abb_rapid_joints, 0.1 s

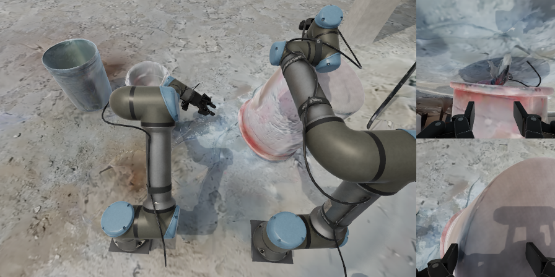R joints -84 -99 -82 -61 83 6, 687 -386 575, 49 -8 -87, -5 -100 6, 88. L joints -87 -137 -84 -62 35 -75, 691 -19 208, -6 -81 -59, 100 -8 0, 54. Camera -194 -18 1195, 57 2 -82, 6 -100 2
T_ROB_R: MoveAbsJ [-84.0,-99.1,-82.3,-60.8,83.4,6.1], vmax, fine, tool0;
T_ROB_R: g_MoveTo 87.6;
T_ROB_L: MoveAbsJ [-86.7,-137.2,-83.9,-61.7,35.5,-74.9], vmax, fine, tool0;
T_ROB_L: g_MoveTo 53.9;

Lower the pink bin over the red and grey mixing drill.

T_ROB_R: MoveAbsJ [-82.3,-100.2,-81.8,-61.4,81.3,7.0], vmax, fine, tool0;
T_ROB_L: g_MoveTo 54.3;
